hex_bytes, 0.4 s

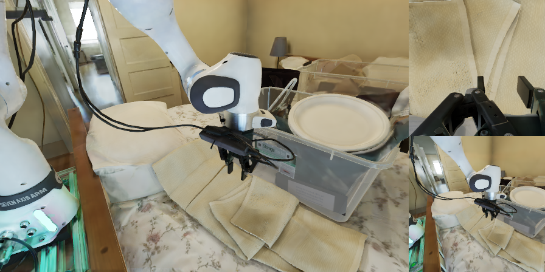R 87 422 472, 0 100 -3, -76 2 65, 45. Camera 560, -2 52 86, 100 4 0

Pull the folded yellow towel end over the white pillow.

7E47AF8467EA7F78017CA
